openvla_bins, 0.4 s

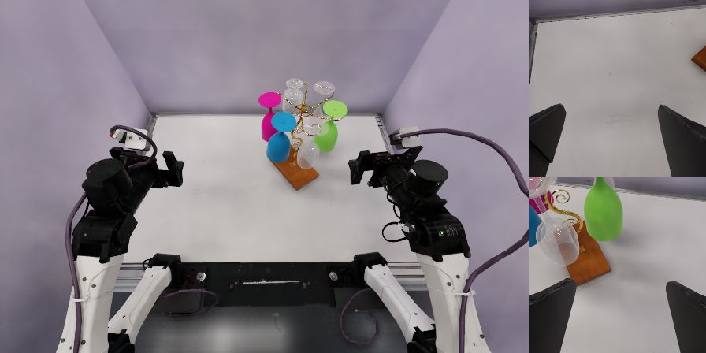R 280 -43 622, -13 -69 71, 99 -11 7, 85. L -271 -41 622, 9 -69 71, 100 9 -5, 85. Camera 853, 0 -51 -86

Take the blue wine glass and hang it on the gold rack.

done
